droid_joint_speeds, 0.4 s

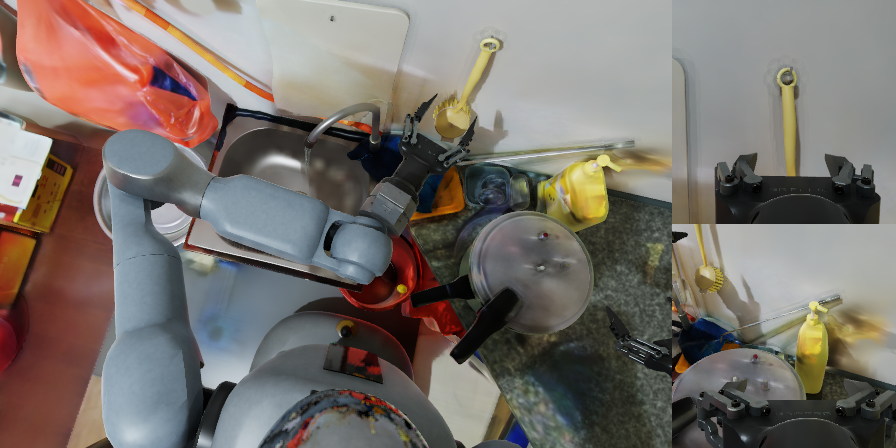R joints -127 52 109 123 50 -34 -51, 303 -454 310, 77 29 -56, 37 -93 2, 103. L joints -16 -61 67 -122 -73 -4 -75, 542 -83 377, 94 -34 -4, -34 -94 -1, 75. Camera 150 30 1061, 21 5 -98, 23 -97 0

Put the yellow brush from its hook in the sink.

[0.00, 0.00, 0.00, 0.00, 0.00, 0.00, 0.00, 0.00, 0.03, -0.09, -0.11, 0.33, -0.05, 0.02, 0.26, 0.61]
